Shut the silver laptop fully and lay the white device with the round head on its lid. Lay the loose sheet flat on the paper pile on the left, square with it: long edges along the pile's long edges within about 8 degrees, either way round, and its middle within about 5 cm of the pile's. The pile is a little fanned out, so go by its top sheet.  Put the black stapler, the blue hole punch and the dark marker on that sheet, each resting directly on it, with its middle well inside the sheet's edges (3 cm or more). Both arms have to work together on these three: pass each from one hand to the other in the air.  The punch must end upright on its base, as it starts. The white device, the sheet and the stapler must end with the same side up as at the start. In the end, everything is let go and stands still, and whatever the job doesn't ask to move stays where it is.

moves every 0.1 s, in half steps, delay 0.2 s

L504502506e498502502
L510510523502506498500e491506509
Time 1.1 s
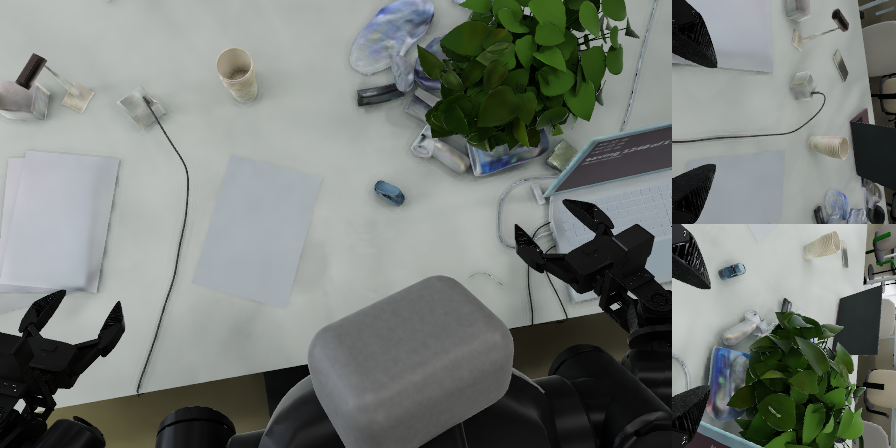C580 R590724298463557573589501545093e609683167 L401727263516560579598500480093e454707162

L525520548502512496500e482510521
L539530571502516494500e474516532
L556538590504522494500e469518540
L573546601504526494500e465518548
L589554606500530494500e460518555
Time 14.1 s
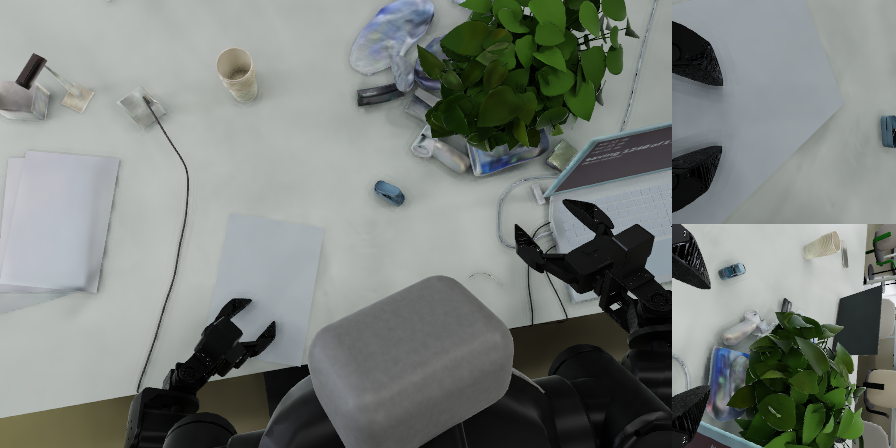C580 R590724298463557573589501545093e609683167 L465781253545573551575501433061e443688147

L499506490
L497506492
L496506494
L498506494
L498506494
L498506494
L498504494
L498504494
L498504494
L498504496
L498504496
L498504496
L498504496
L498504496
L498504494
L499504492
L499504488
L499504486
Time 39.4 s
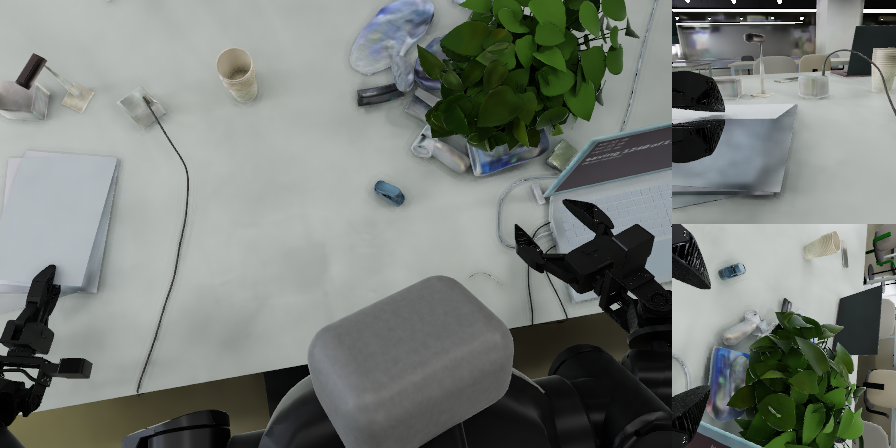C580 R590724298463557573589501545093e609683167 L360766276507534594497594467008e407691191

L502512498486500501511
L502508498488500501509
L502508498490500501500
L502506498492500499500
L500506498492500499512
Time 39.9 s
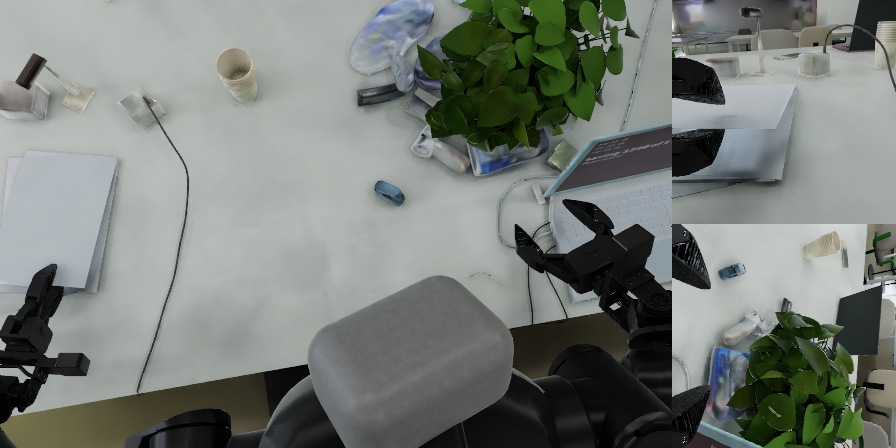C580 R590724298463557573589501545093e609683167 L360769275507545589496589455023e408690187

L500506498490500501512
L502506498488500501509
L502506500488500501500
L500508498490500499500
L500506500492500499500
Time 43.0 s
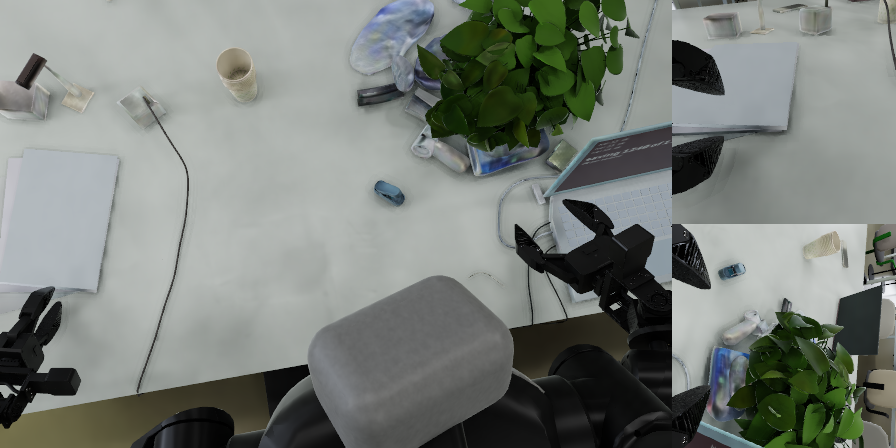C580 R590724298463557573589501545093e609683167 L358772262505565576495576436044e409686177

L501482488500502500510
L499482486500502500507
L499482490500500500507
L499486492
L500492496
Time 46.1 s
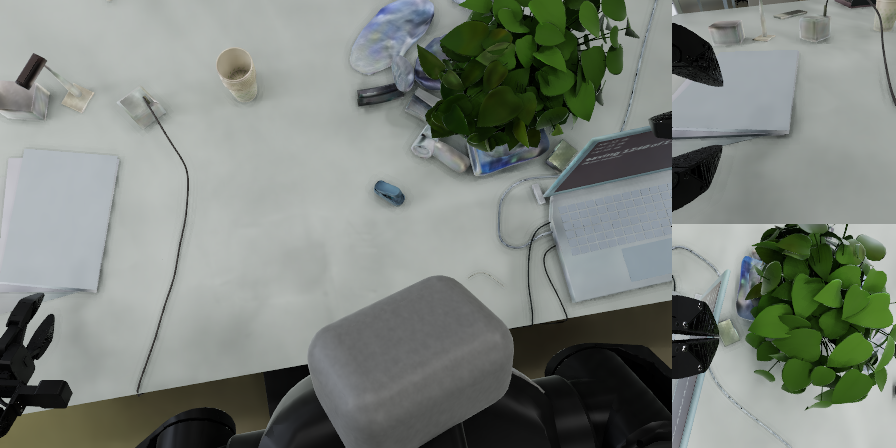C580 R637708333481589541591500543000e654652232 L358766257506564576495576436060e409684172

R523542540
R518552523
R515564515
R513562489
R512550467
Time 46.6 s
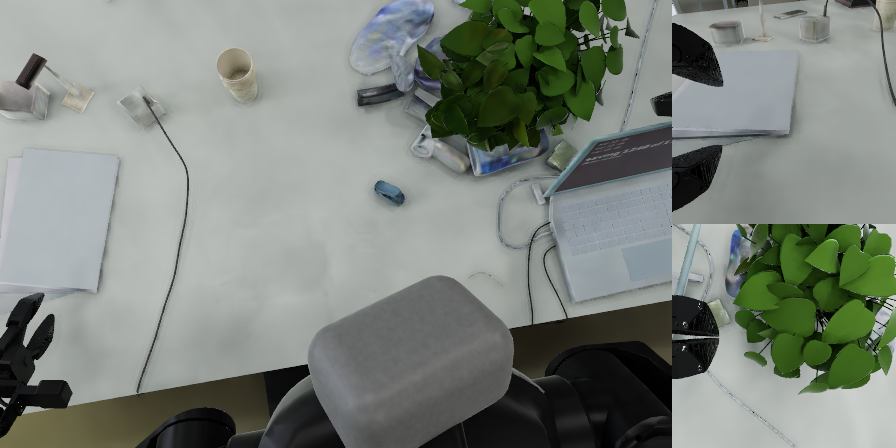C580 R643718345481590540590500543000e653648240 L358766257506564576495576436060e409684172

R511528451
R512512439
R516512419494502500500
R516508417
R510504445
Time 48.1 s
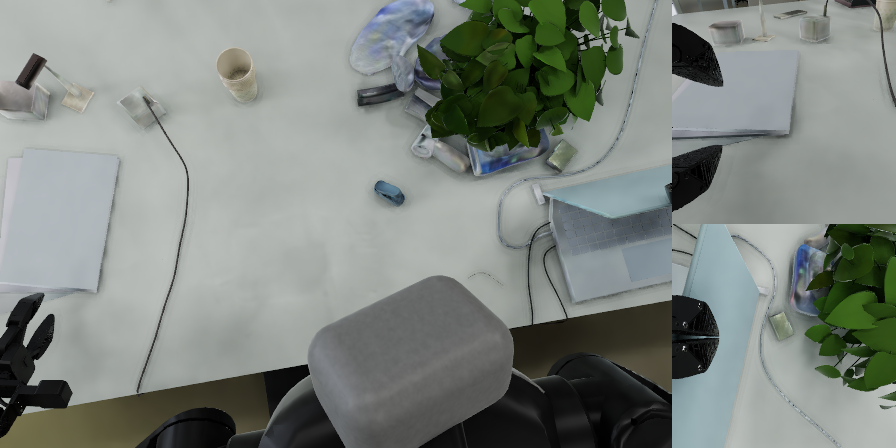C580 R651726306482590539590500543000e650657203 L358766257506564576495576436060e409684172

R510538437
R510538439
R508542442
R508548442
R508546444
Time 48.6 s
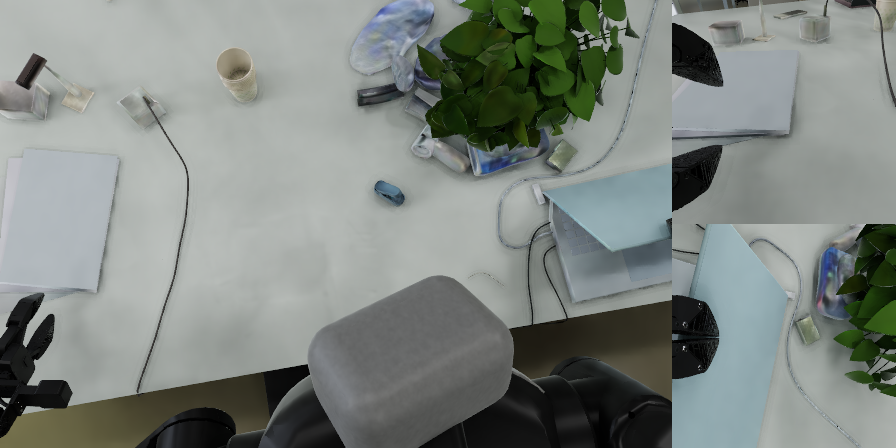C580 R655733292482590540590499543000e644657189 L358766257506564576495576436060e409684172

R508550448
R509558451
R509556453
R507558456
R509564459
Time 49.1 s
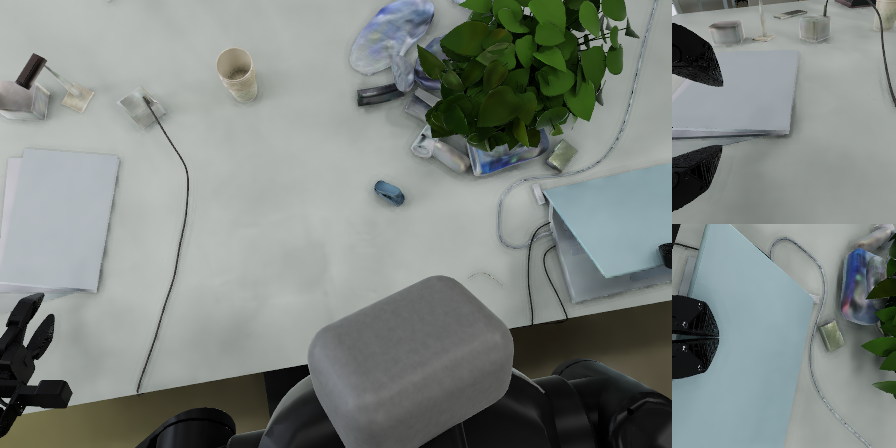C580 R656744282482590539590500543000e640658183 L358766257506564576495576436060e409684172

R507556460
R506556466
R506562472
R504548476
R503542480
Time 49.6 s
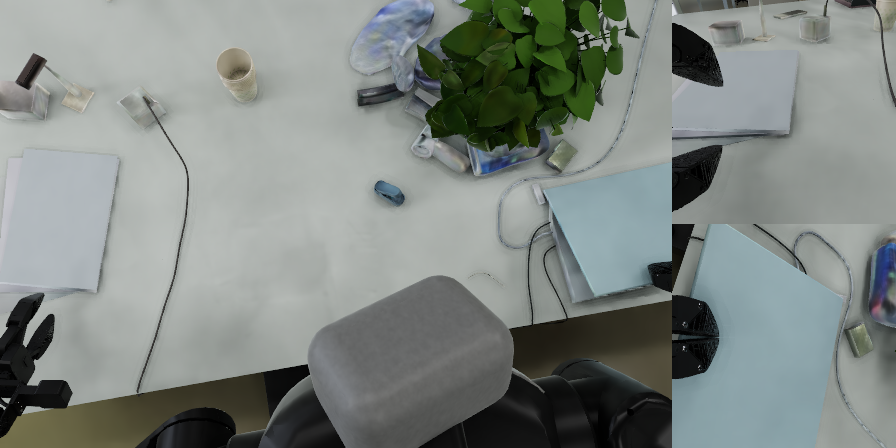C580 R658757275482590539590500543000e638660180 L358766257506564576495576436060e409684172

R503542488
R503538486
R501532490
R502528494
R502528494
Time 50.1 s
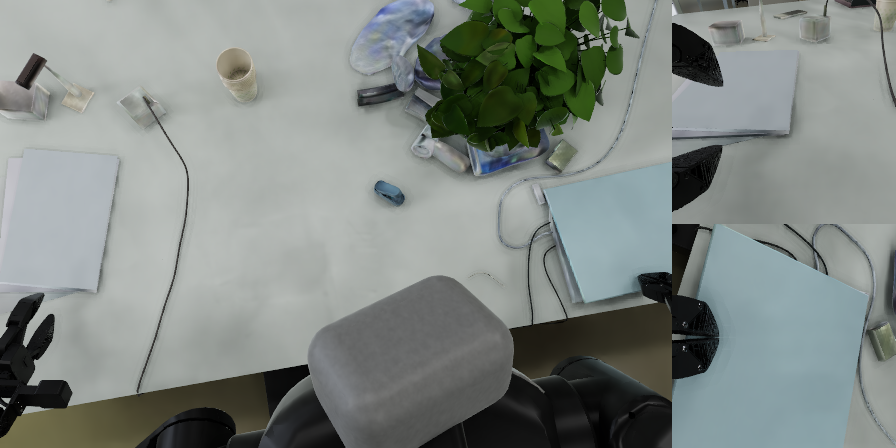C580 R658767271482591538591500542000e637664180 L358766257506564576495576436060e409684172

R500518496
R500516496
R500514498
R500516498
R500514498
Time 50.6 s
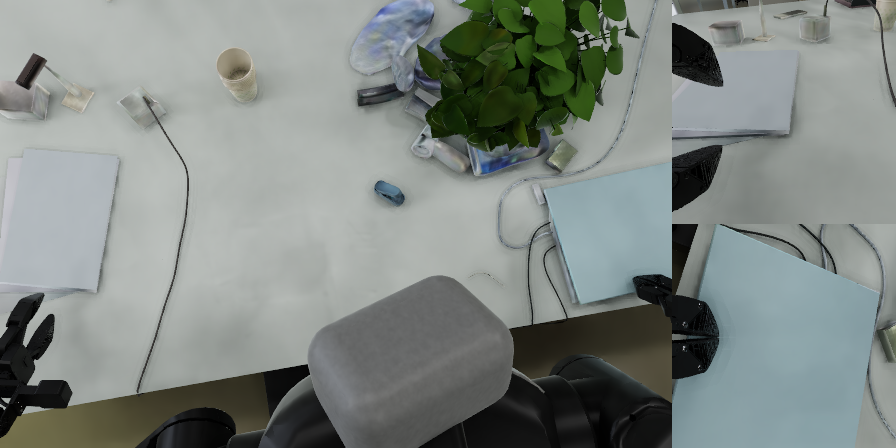C580 R659772270482591538591500542000e637666181 L358766257506564576495576436060e409684172

R502510498
R502510498
R500512498
R500510498
R500508496
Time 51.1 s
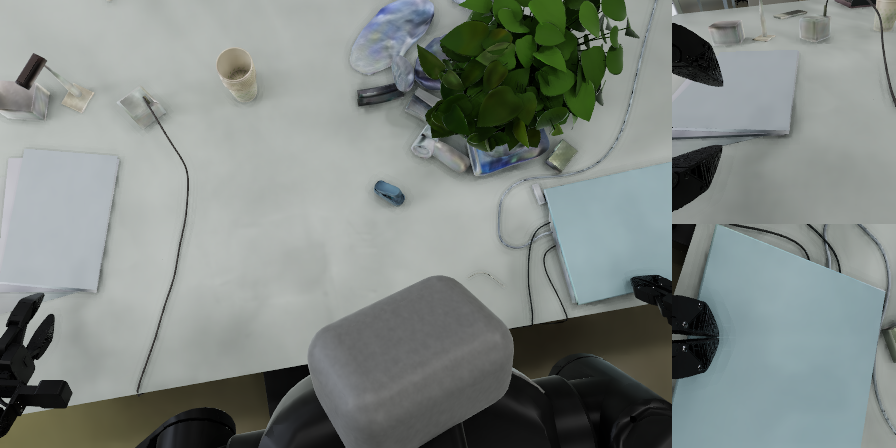C580 R659773270482590538591500542000e637667182 L358766257506564576495576436060e409684172

R500508494
R500508494
R500508494
R501508492
R501508492
R501508492
R501508492
R501508492
R501508492
R501508492
R501508492
R501508492
R494492496
R488478499
R471464516502496498514
R460460529506494496506
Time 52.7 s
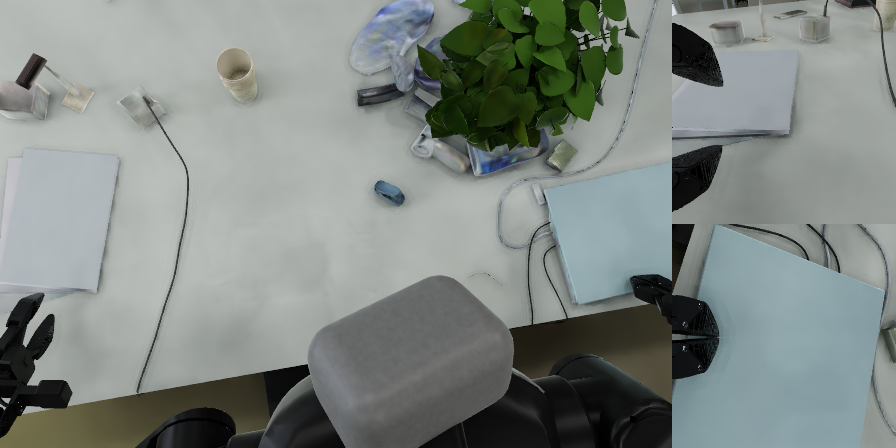C580 R658773270482591538591501542000e637667182 L358766257506564576495576436060e409684172

R445472536510490499507
R441484538510490499500
R445494534508490499500
R441496536510488499508
R439498540512488497507
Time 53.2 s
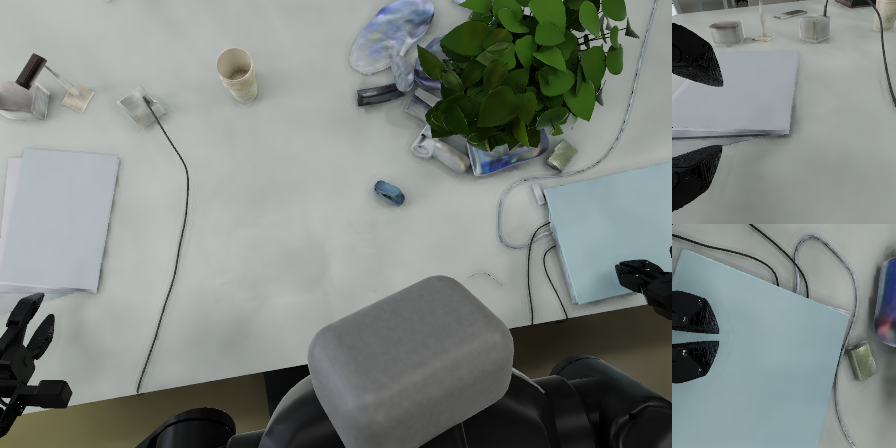C580 R647766278481589542588496547006e636665180 L358766257506564576495576436060e409684172

R433500543512488497505
R431500543510488499508
R431498543510486499507
R433498541512486499506
R433498541512488499509
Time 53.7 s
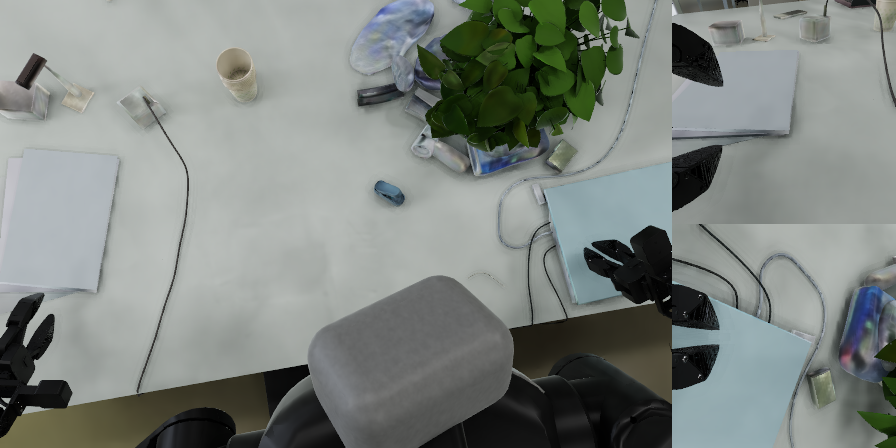C580 R632766288479585548583489555016e637668182 L358766257506564576495576436060e409684172

R433500541512488499507
R431498543512486497505
R431498541510486497508
R431498543510486499507
R433498543512488499505e502530528
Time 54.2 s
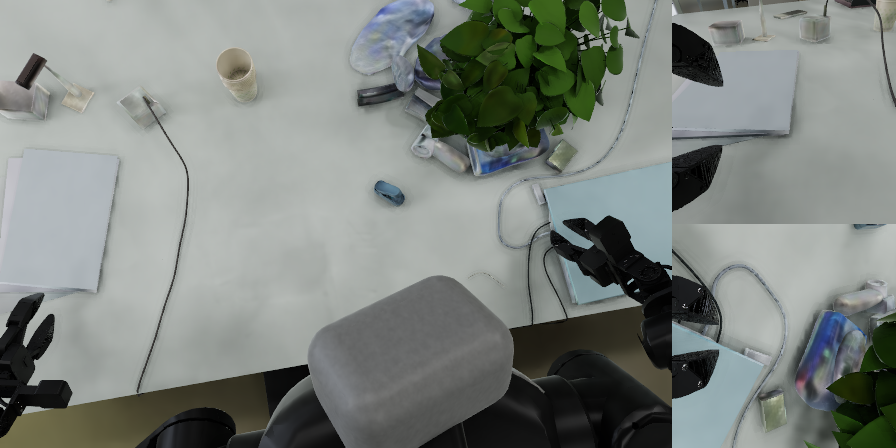C580 R617766298476580554576481562026e638672187 L358766257506564576495576436060e409684172

R433498541512488499509e500532528
R431498541512488499507
R433498543512488497505
R433498541510486499508
R431496541510486499507
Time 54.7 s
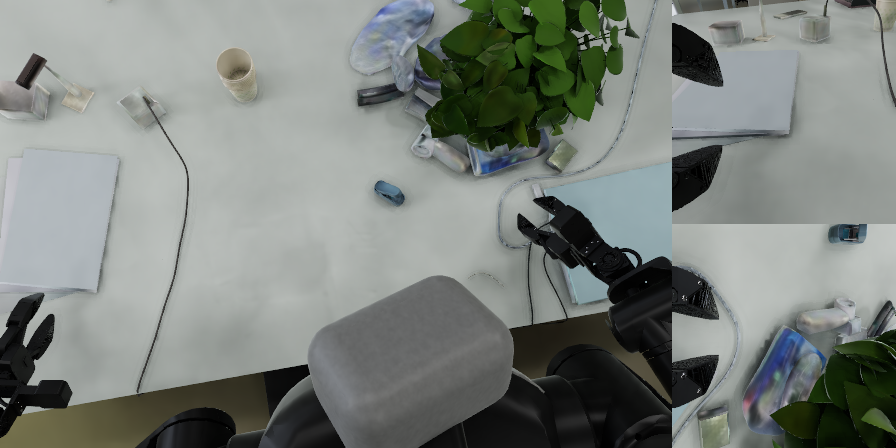C580 R600766309472575560568472568037e639679196 L358766257506564576495576436060e409684172

R437498544512488497506
R435500542512488497509
R435500542510488497507
R437500540510488499505
R439498540512488499508
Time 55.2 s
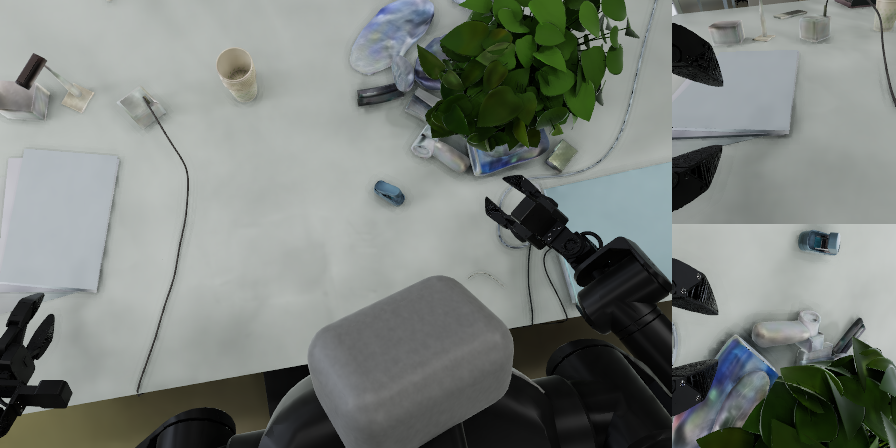C580 R585765318467570563560464571047e640685205 L358766257506564576495576436060e409684172

R447502536510490497507
R454500531508490499505
R464498526506492498500
R479500515
R481500513502496498500
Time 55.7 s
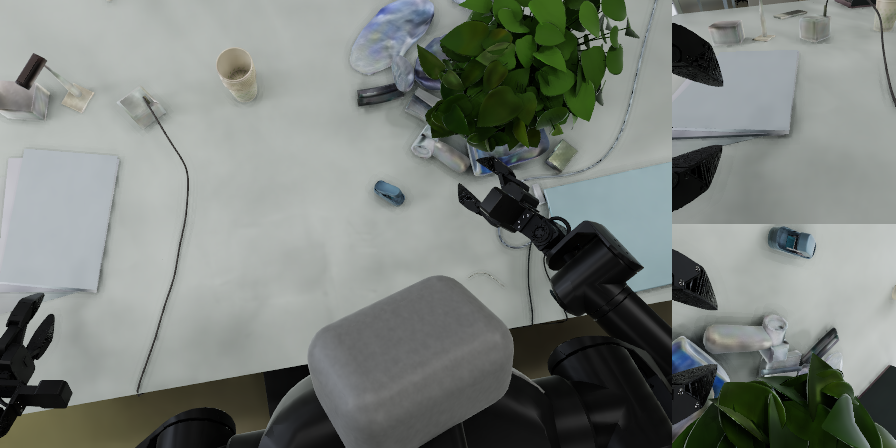C580 R571765327462565566553457573056e638691215 L358766257506564576495576436060e409684172

R483502511
R483500511504498500500
R485502509
R489504507502498500500
R489500507
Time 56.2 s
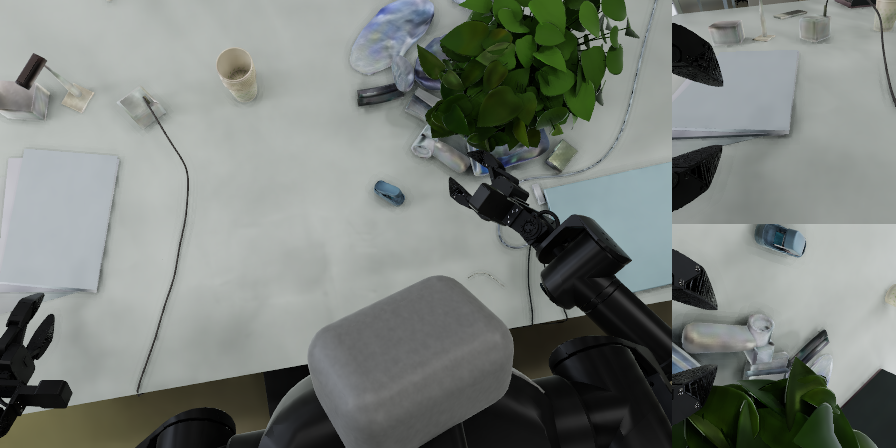C580 R567765330461563566551455573056e636693219 L358766257506564576495576436060e409684172

R489500507502498498500
R489500507
R492502505502498500500
R496502504
hold
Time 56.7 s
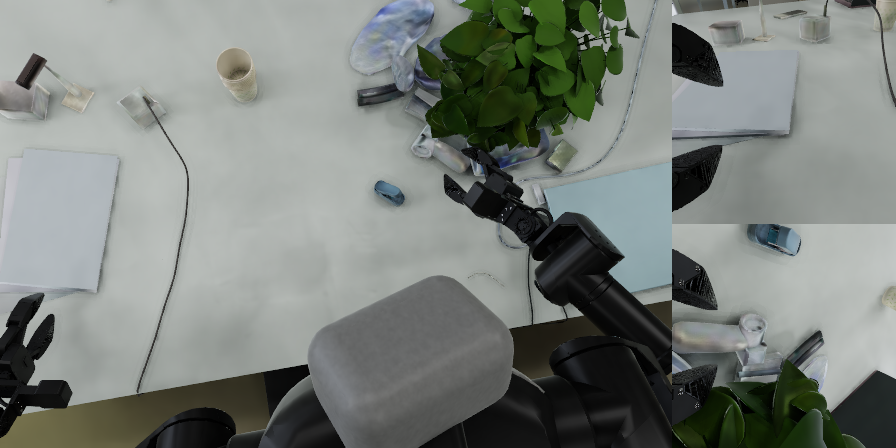C580 R565765332460562567549453573056e635695220 L358766257506564576495576436060e409684172

hold
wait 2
R500506504
R499510508
R497518514
R497522518
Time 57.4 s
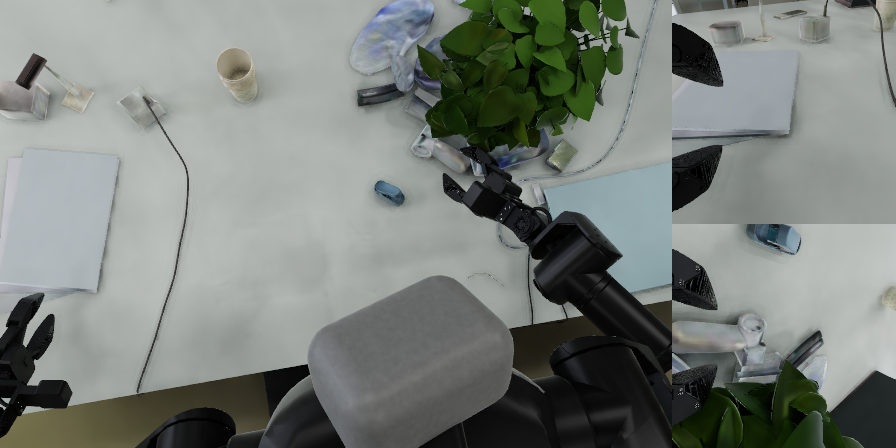C580 R565766333460562567549453573056e635696221 L358766257506564576495576436060e409684172

R497528520
R496528522
R497518514
R497514512
R497516512
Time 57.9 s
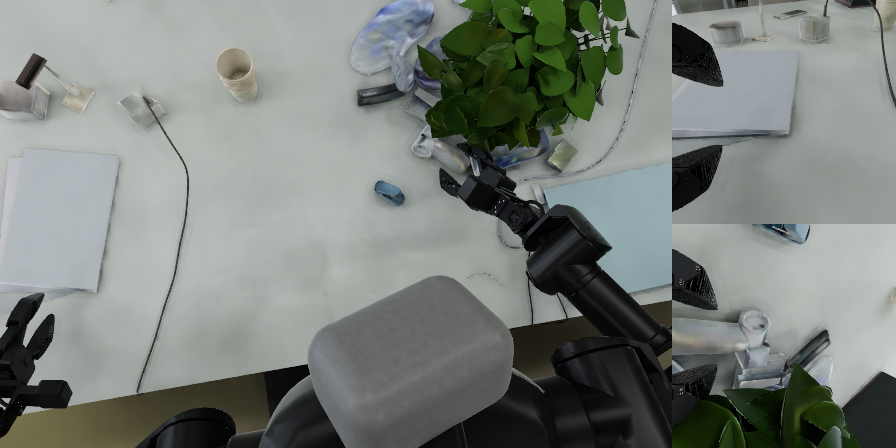C580 R564771337460562567549453573056e632699224 L358766257506564576495576436060e409684172

R497518512
R498510506
R498508506
R498508506
R500510506
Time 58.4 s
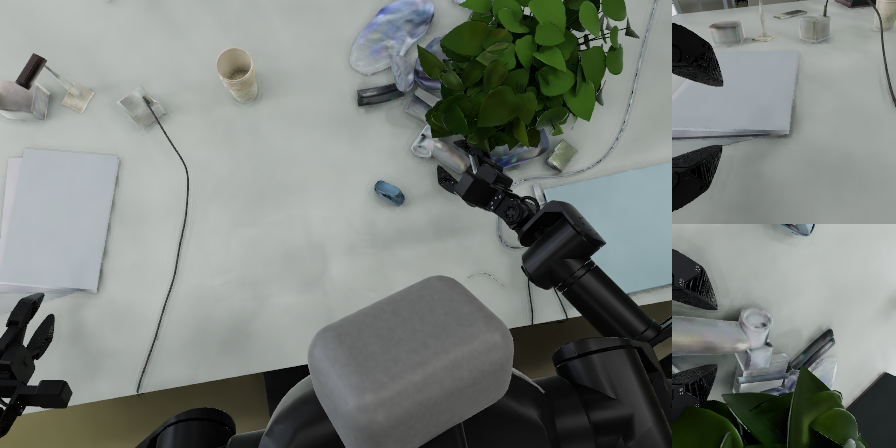C580 R564775339460562567549453573056e630701226 L358766257506564576495576436060e409684172

R498506504
R500508504
R498508506
R500508504
R498502502498502500460
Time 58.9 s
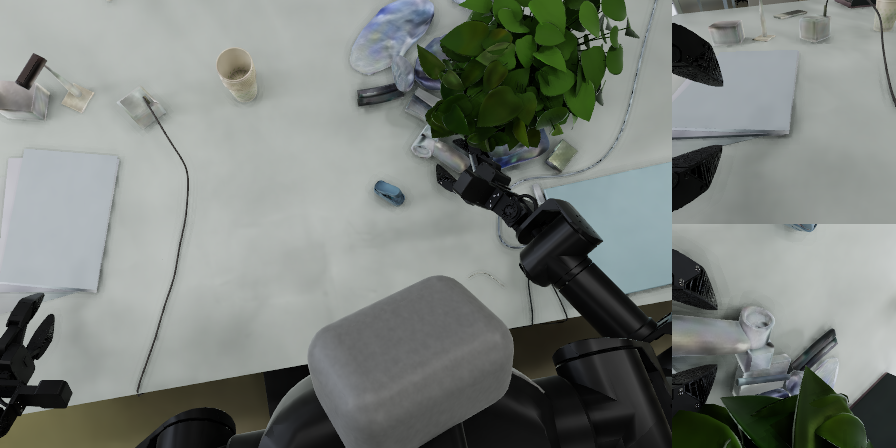C580 R564777341460562567549453573056e629702227 L358766257506564576495576436060e409684172

R498500500498502500460
R496498500500500500460
R496498500500498500461
R496498500500498500461
R500498502500500500461
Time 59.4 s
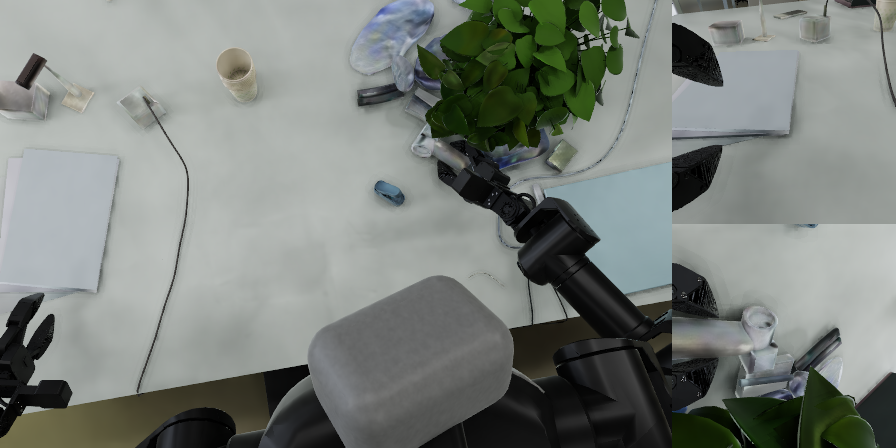C580 R564778341461563567550453573040e628702227 L358766257506564576495576436060e409684172

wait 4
R500492498
R500486498
R500476494
R503470488
R504462476
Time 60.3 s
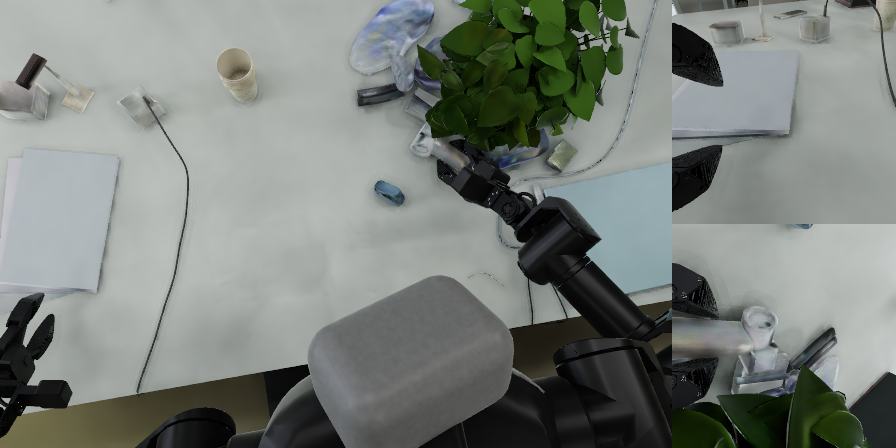C580 R564775341461563567550453573040e629701226 L358766257506564576495576436060e409684172

R504460466
R517468451
R528474440500502500490
R525488454
R531492456500504500490
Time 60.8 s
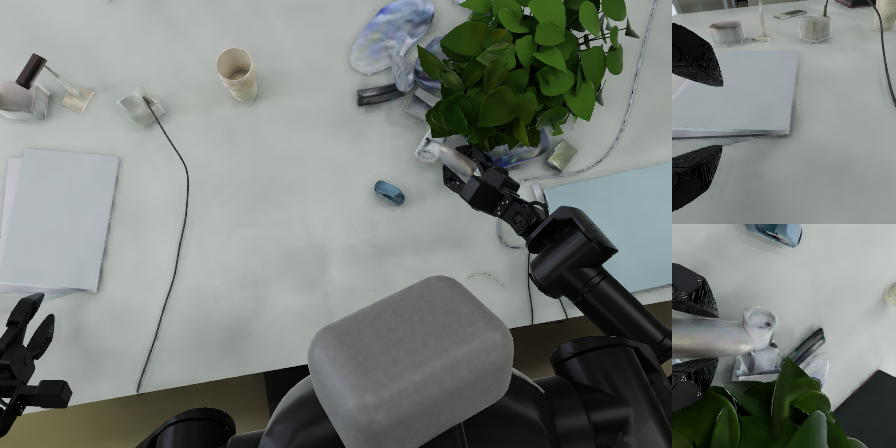C580 R566766332461563567550453573040e635695220 L358766257506564576495576436060e409684172

R547490453
R554494446498506500490
R558494448498508498490
R558490450500506500490
R562490450500506500490
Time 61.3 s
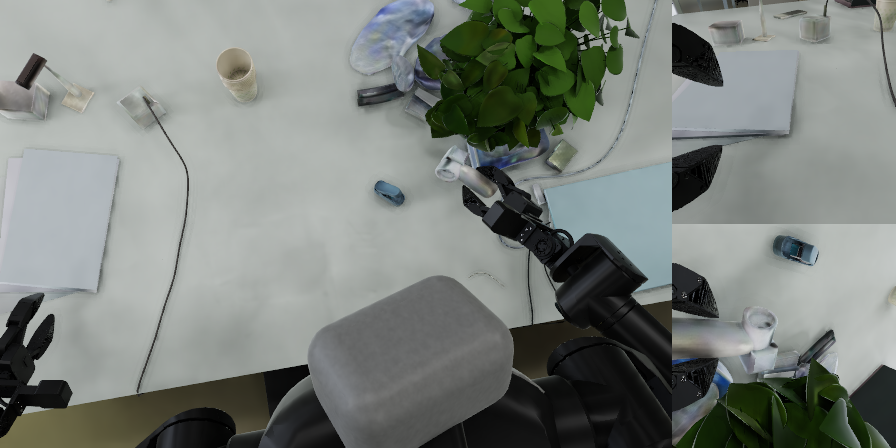C580 R575763322463563569552453571040e640687210 L358766257506564576495576436060e409684172

R544496467
R542494469498506498490
R549488461500506500490
R562490452498506500490
R543498465
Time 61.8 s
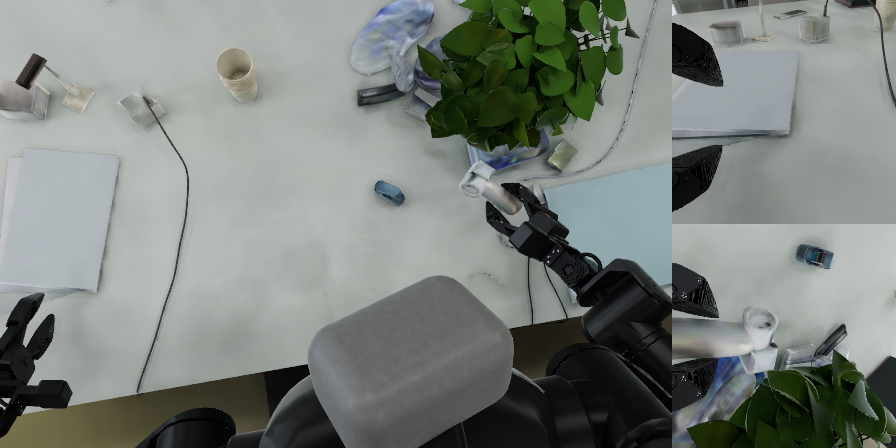C580 R586760313466562570555453569040e642678198 L358766257506564576495576436060e409684172

R546498471498506498490
R556494468500506500490
R571496461498508500490
R578502467498508498490
R580502476498508498490
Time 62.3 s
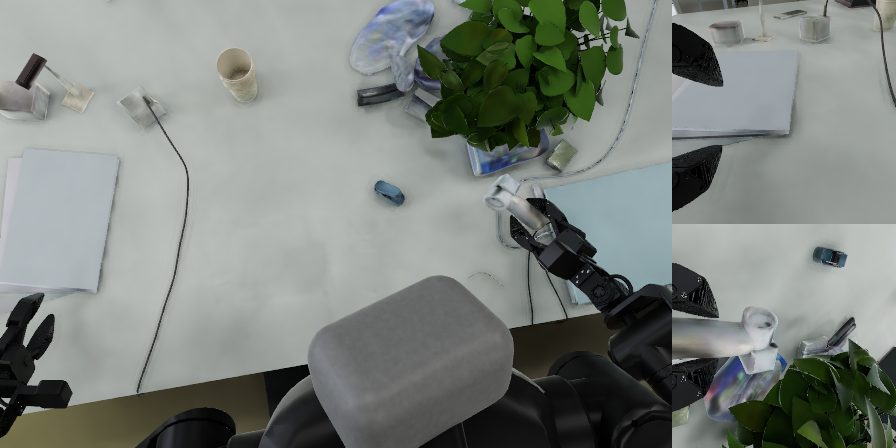C580 R600757304468562572559453566040e640669188 L358766257506564576495576436060e409684172

R582504480498508498490
R581504484500506498490
R583506486498506498490
R585506488498508498490
R555504492e493502491
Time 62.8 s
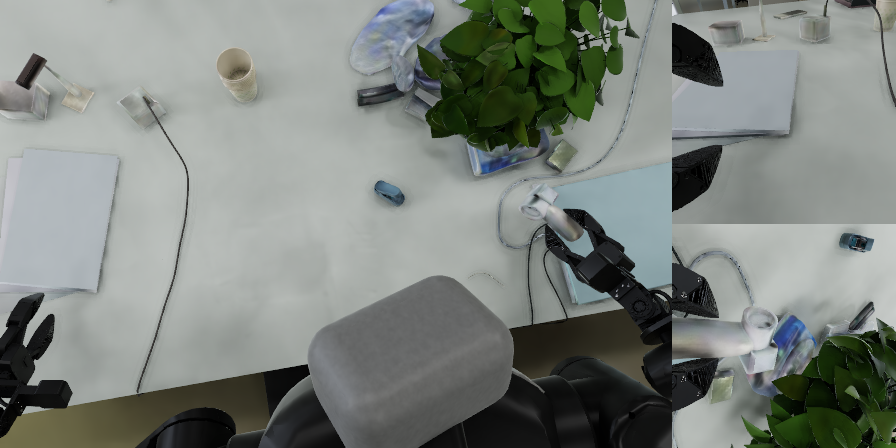C580 R616757300472562573561453564040e638665183 L358766257506564576495576436060e409684172

R555506490498506500490
R565502493
R585502494500508498490
R556502496500506498490
R552502496
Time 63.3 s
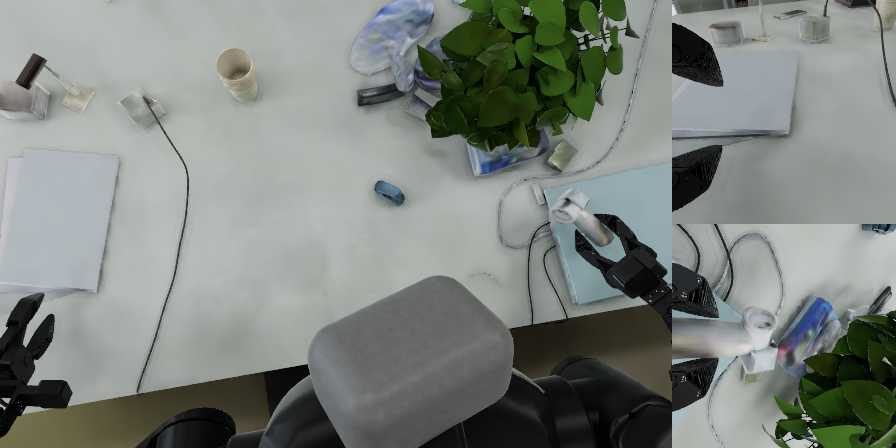C580 R631758298475563574564454561040e638665182 L358766257506564576495576436060e409684172

R565502495500504500490
R585506492500508498490
R577512493500506498490
R573518493500506498490
R556516496
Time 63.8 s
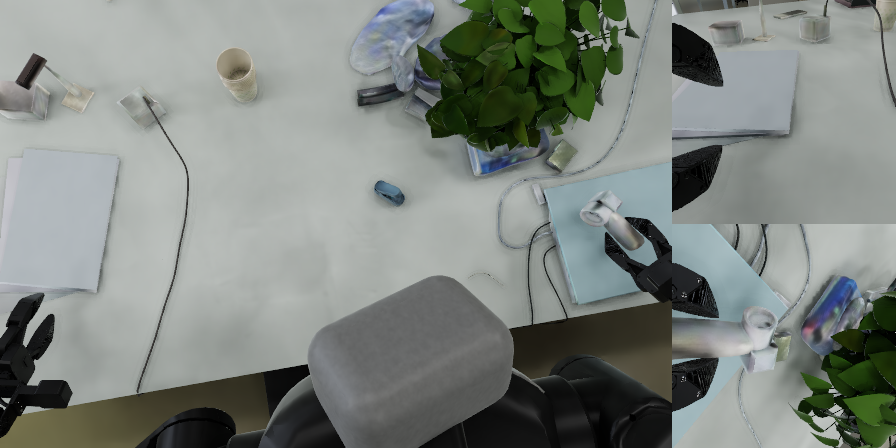C580 R649759296478563575566453559040e639667185 L358766257506564576495576436060e409684172

R540522495
R530526498
R524526498
R516518497
R510516497
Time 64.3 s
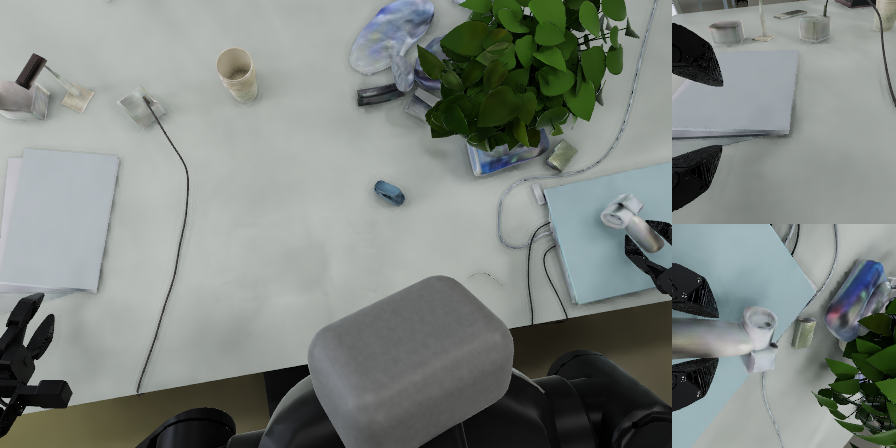C580 R658764296480562576567453557040e640671189 L358766257506564576495576436060e409684172

R508518497
R506518496
R504514498
R504512498
R504512498
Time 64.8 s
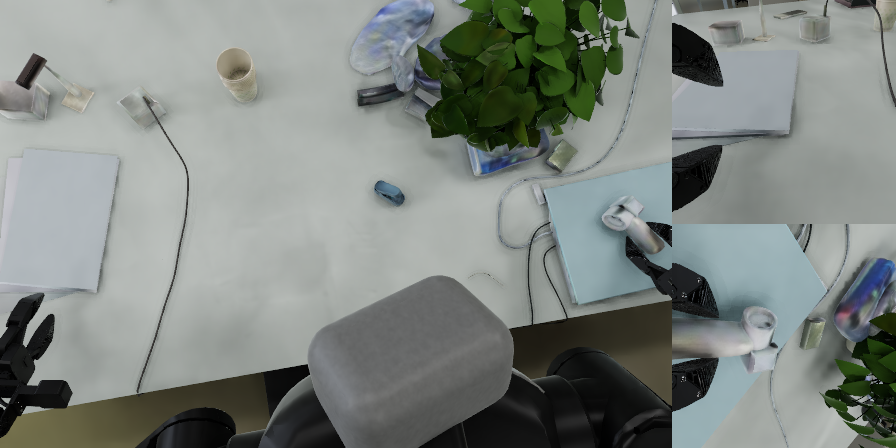C580 R660767296480562576567453557040e640674191 L358766257506564576495576436060e409684172

R502512498
R500512498
R500508498
R502504498
hold
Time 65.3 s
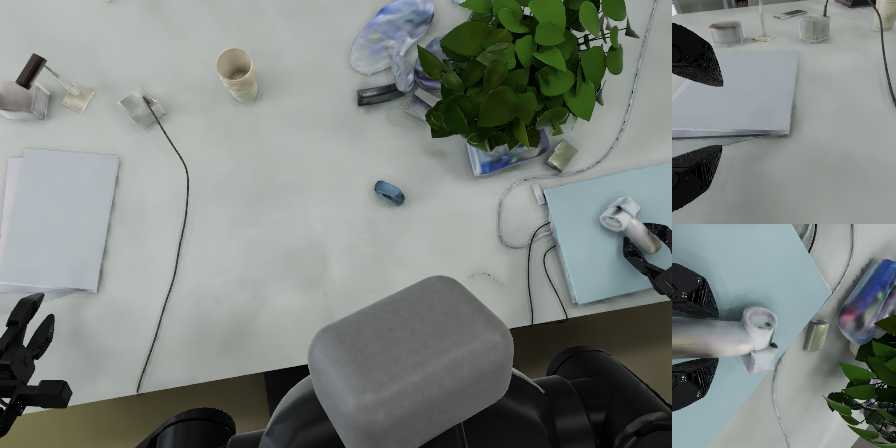C580 R660770296479563575567453557040e640676193 L358766257506564576495576436060e409684172

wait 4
R500500500500500500514
hold
hold
R502502498500502500493
R502502498500502500489
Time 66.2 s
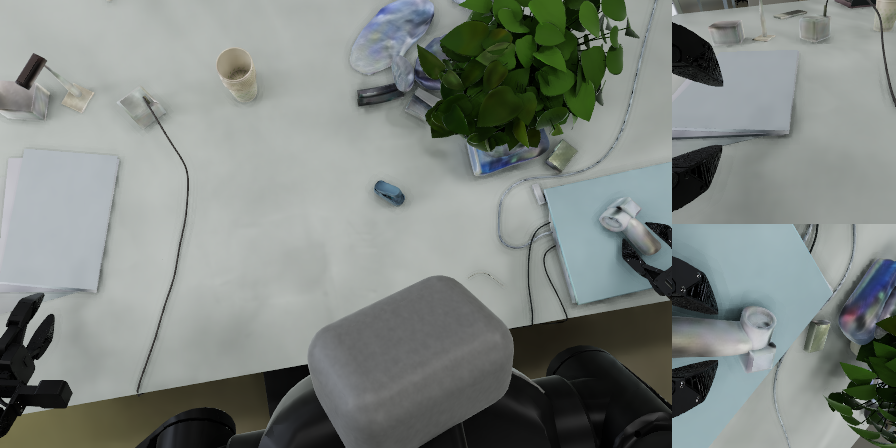C580 R660770296480562575567453557051e640676193 L358766257506564576495576436060e409684172

R500502498498500502491
hold
hold
hold
hold
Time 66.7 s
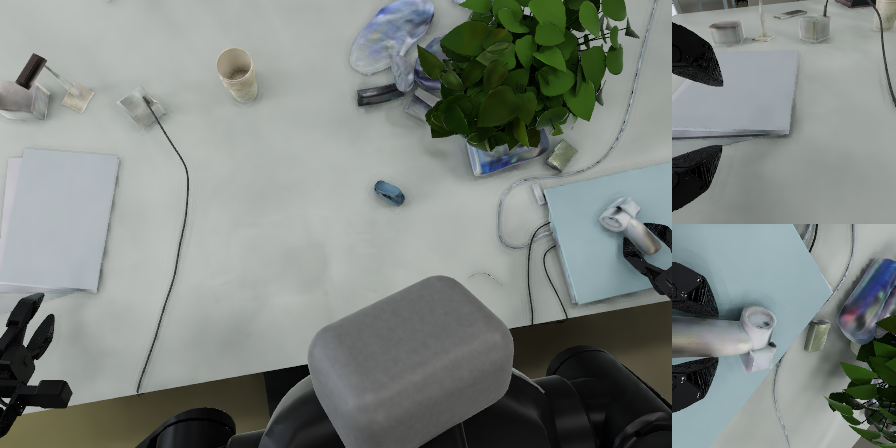C580 R660770296479563575567453557041e640676193 L358766257506564576495576436060e409684172

R500500498500500500513
R500498498500500500513
R498492494500500500517
R499486490500500500511
R497470482500500500507
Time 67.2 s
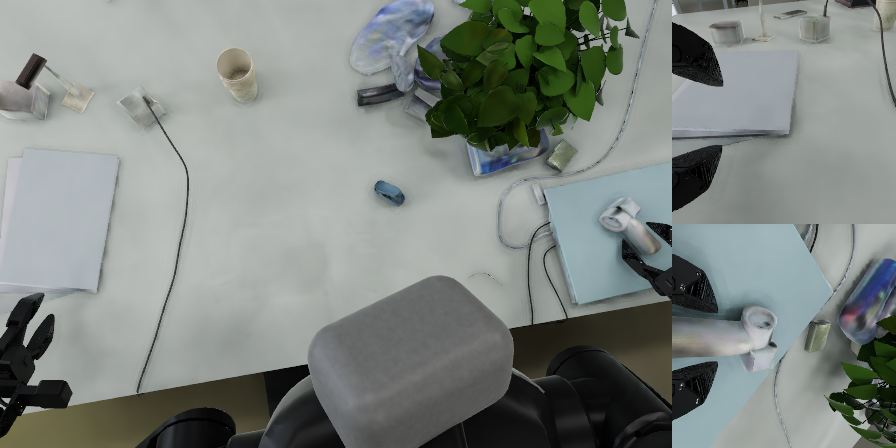C580 R660770295480563575567453557052e640675192 L358766257506564576495576436060e409684172

R496458474
R484454469
R472456472498498500500
R449468486496496502500
R432478501494496504500
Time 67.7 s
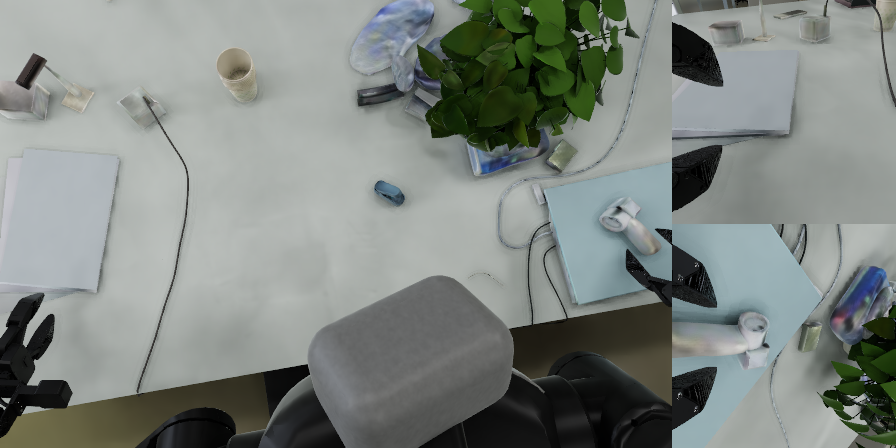C580 R657761289479563574567454558061e639668186 L358766257506564576495576436060e409684172

R441486506496496504500
R441490510498496504500
R437498512496496504500
R421498516494494506500
R447500510496496504500
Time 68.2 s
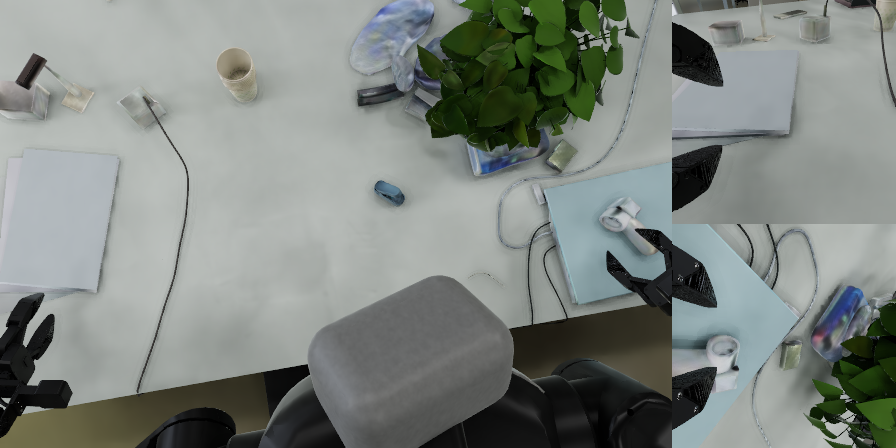C580 R643759290476566571567459562061e638662182 L358766257506564576495576436060e409684172

R445498512498496504500
R437502512494496504500
R419498518494492506500
R447496512498496504500e502506504
R447498510498496504500e500510504
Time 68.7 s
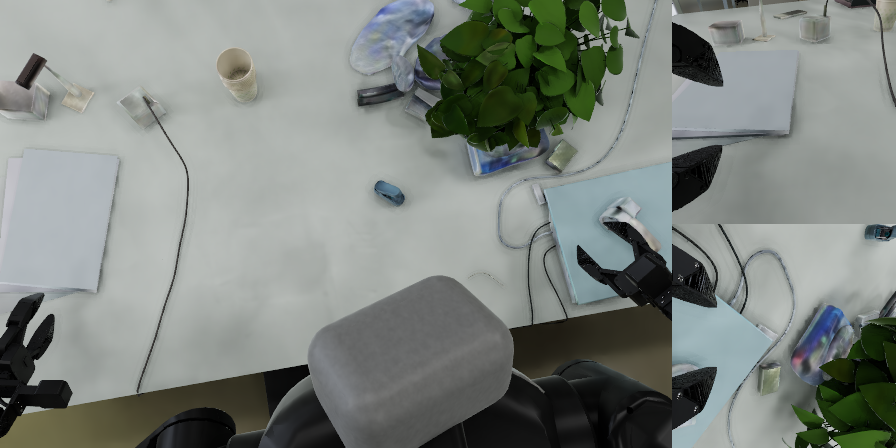C580 R630760293472569567567464565061e639661182 L358766257506564576495576436060e409684172

R437502514494496506500
R416498520494494506500
R445496514498496504500
R443496514498494504500
R437500514496496504500
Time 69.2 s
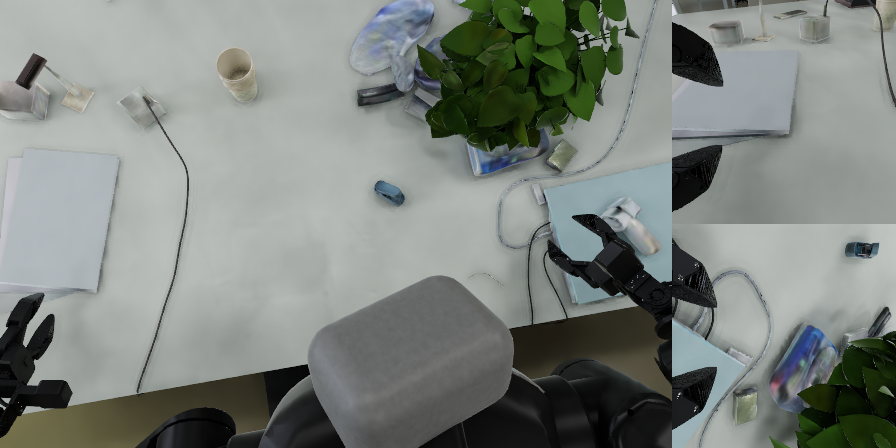C580 R616760296468571562566470569061e641663186 L358766257506564576495576436060e409684172

R416494520496494506500
R445496512498496506500
R445494516498494504500
R437500516494496504500
R416494520496494506500
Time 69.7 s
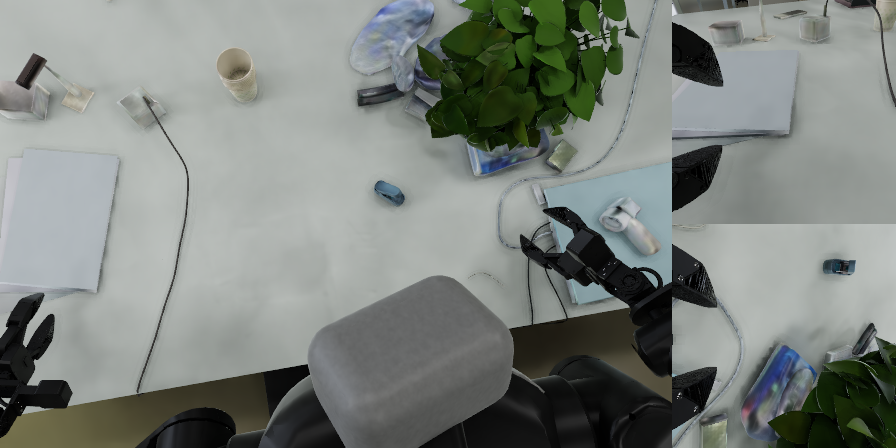C580 R602761298464573558565475572061e643665191 L358766257506564576495576436060e409684172

R445496514498496504500
R445496512498496504500
R437500516496496506500
R419494518495492508500
R449496514498496504500
